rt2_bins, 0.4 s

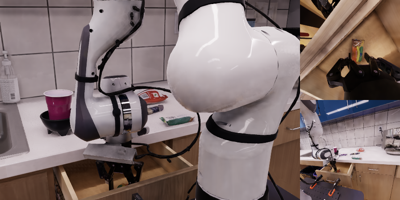R 384 52 64, -1 -1 -100, 65 76 -2, 57. Camera -309 310 568, 85 -44 -29, -46 -89 0

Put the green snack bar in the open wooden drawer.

0 130 126 208 128 127 109 82
